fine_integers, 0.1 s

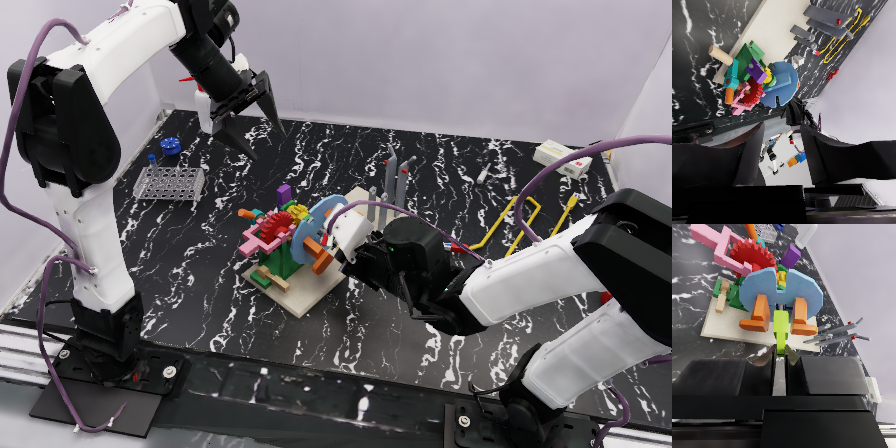R 220 -25 109, 65 71 -28, 71 -43 55, 12. L 300 136 254, 10 -54 -84, 34 -77 54, 57. Camera -351 -97 716, 71 13 -69, 18 -98 0
21959,-2527,10940,-18125,-15914,-17968,1185,29975,13649,25375,25169,4738,-84,5729

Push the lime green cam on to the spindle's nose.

21959,-2527,10940,-18140,-15928,-17960,0,30649,15470,25682,22846,6067,-889,5818
